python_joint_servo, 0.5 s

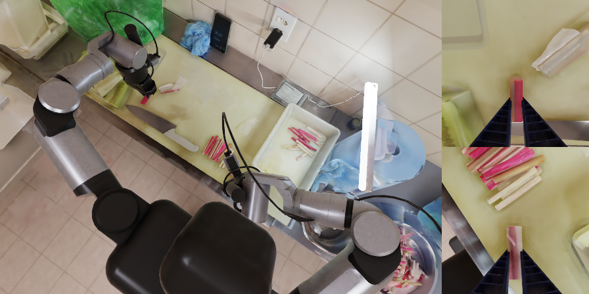R joints 69 -178 -84 -128 -75 54 -32, 262 29 32, 17 29 -94, 87 -50 0, 17. L joints 96 128 81 -74 113 69 89, 348 506 32, 0 0 -100, 7 -100 0, 16. Camera 134 15 962, 21 14 -97, 55 -83 0
right.servo_j([1.196, -3.111, -1.468, -2.226, -1.305, 0.943, -0.557])
right.gripper.move(0.017)
left.servo_j([1.672, 2.229, 1.421, -1.289, 1.976, 1.200, 1.556])
left.gripper.move(0.016)

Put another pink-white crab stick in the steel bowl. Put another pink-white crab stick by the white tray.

right.servo_j([1.145, -3.073, -1.511, -2.240, -1.402, 0.959, -0.597])
right.gripper.move(0.015)
left.servo_j([1.621, 2.197, 1.438, -1.299, 1.966, 1.269, 1.551])
left.gripper.move(0.014)
